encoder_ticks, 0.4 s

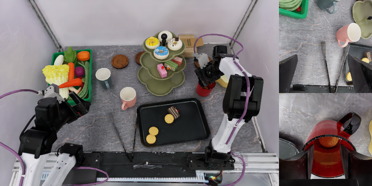R joints -7 110 80 -43 -13 -39, 398 -330 68, 31 21 -93, 57 -82 0, 48. L joints -9 26 47 -55 -3 -34, 176 267 230, 83 -8 -55, 22 -87 45, 92. Camera -167 -26 940, 50 5 -86, 2 -100 -5
1967,3300,2960,1556,1897,1599,48,1951,2339,2577,1426,2017,1661,92

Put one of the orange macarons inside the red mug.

1966,3283,3037,1423,1894,1599,43,1951,2339,2577,1426,2017,1661,92
